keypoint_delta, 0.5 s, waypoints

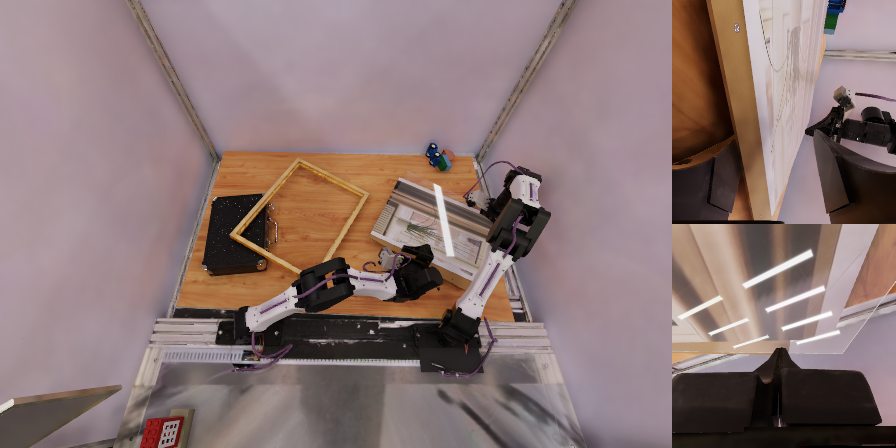R 581 941 544, -2 100 -1, 47 2 88, 0. L 277 917 426, 21 35 91, 25 -92 29, 67. Camera 959, -2 86 51, 100 2 0

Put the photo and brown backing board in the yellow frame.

R502518497494499491495501491 L508496509500502498510495500
